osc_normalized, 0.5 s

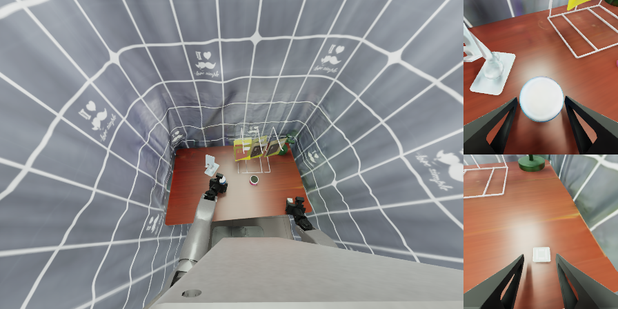R 322 -351 38, 76 -11 -64, -14 -99 -1, 54. L 470 137 36, 69 -26 -67, -35 -94 0, 82. Base. Camera 161 58 973, 50 0 -87, -1 -100 0

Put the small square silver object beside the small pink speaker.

[0.017, -0.059, -0.097, -0.008, 0.016, 0.012, -0.19, -0.102, 0.075, 0.372, 0.011, -0.006, 0.018, -0.83, 0.000, 0.000, 0.000]
